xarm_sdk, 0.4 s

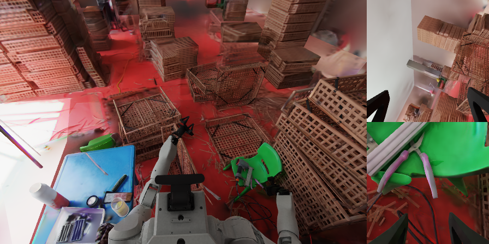R 424 -705 106, 58 9 -81, 19 -98 3, 47. L 814 -87 524, 68 -68 27, -2 -39 -92, 89. Camera -121 -9 1486, 69 -2 -72, -3 -100 -1
right.set_servo_cartesian([423.6, -704.8, 105.9, 177.9, -35.7, 12.1])
right.set_gripper_position(441)
left.set_servo_cartesian([814.0, -87.2, 524.1, -73.5, -16.5, -139.6])
left.set_gripper_position(840)

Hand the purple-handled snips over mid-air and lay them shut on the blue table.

right.set_servo_cartesian([437.0, -707.9, 80.0, 180.8, -36.4, 13.7])
right.set_gripper_position(438)
left.set_servo_cartesian([813.9, -87.2, 524.2, -73.5, -16.5, -139.6])
